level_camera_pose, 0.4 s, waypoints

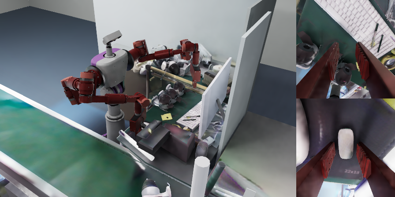R -65 1207 1353, -1 100 -1, -40 -1 -92, 33. L 336 1016 1659, 5 100 0, 4 0 -100, 24. Camera 1229, 0 56 83, 100 0 0
R484802588499600499460499408033 L584754665505600500504500400024

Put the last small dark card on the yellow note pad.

R484800588499600499460499408043 L584754664505600500504500400024
